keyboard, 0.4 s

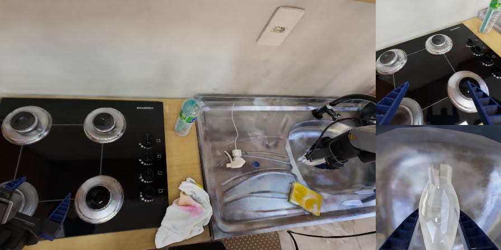R 705 739 268, 11 99 6, -23 -3 97, 56. L -217 560 77, 24 56 79, 95 3 -31, 102. Camera 711, 19 88 44, 98 -21 0

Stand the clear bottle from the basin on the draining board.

R> a41 r68 w3 i4 e5 j13 x40
